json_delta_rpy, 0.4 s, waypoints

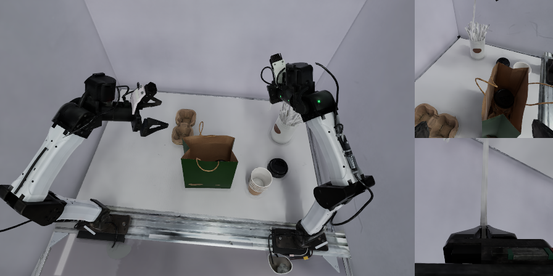R 447 -225 432, 85 14 -51, -31 91 -26, 5. L 269 153 437, 35 -85 -41, -92 -38 1, 93. Camera -163 -13 986, 54 2 -84, 8 -100 3

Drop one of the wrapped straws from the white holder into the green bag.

{"right": {"position": {"x": -89.1, "y": 54.4, "z": 35.2}, "rotation": {"roll": 13.7, "pitch": -5.2, "yaw": 33.5}, "grip": 0.03}, "left": {"position": {"x": 0.0, "y": 0.0, "z": 0.2}}}
